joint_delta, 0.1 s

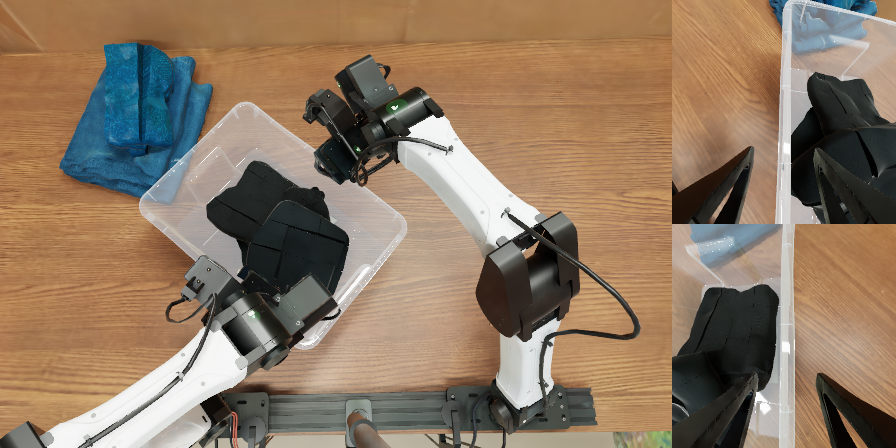R joints 30 119 106 -54 -17 -14, 410 37 150, 18 44 -88, 75 -64 -17, 52. L joints -52 64 45 -71 -43 -106, 188 197 145, 53 42 -74, 75 -64 17, 55. Camera 30 35 898, 33 -1 -94, -3 -100 0

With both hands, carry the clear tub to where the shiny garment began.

R508514473538507517501 L532492462565500562501
